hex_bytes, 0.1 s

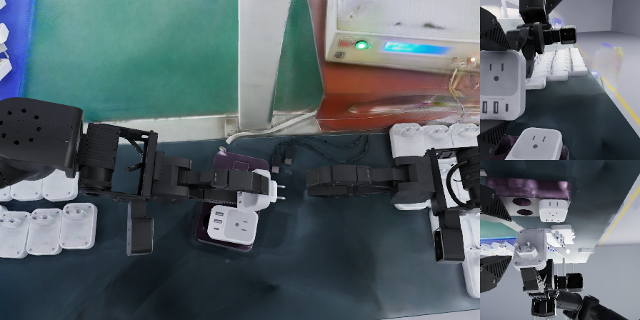R 119 616 171, -98 20 3, -20 -98 3, 45. L 27 619 158, 92 40 -1, -40 92 5, 82. Camera 757, 0 95 32, 100 0 0

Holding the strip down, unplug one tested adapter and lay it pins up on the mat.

83183A8157B281B7F893C80C7E18098AB7EA7D49FB
